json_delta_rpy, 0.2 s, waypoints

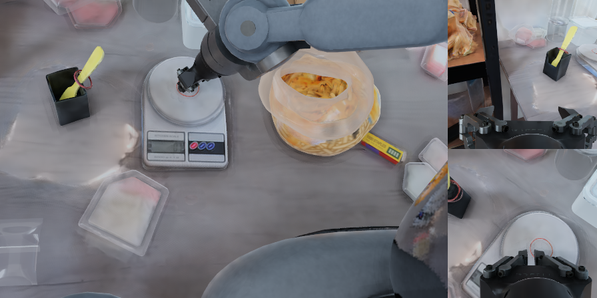R 483 64 66, 24 18 -95, 59 -81 0, 11. L 300 446 108, 75 -32 -58, -38 -93 2, 103. Camera 6 195 853, 40 -22 -89, -8 -98 20

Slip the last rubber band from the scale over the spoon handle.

{"right": {"position": {"x": 7.2, "y": 4.6, "z": -21.2}, "rotation": {"roll": 0.0, "pitch": 0.2, "yaw": -0.1}}}
